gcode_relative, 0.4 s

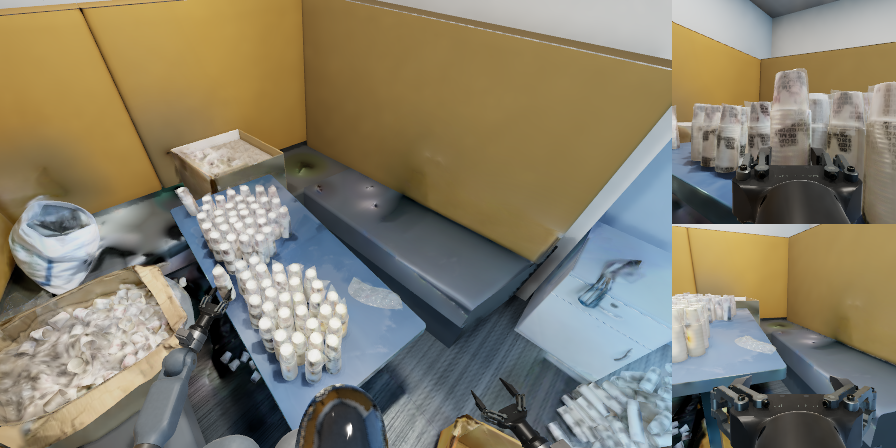R 300 -439 434, 88 40 -26, 42 -91 2, 103. L 578 478 381, 97 -21 10, -21 -98 2, 51. Camera -59 21 1431, 70 4 -71, 9 -100 4

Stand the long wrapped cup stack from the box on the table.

T2 G91 G1 X5.2 Y-2.7 Z-5.0 A0.5 B-0.3 C-0.5 S31.9
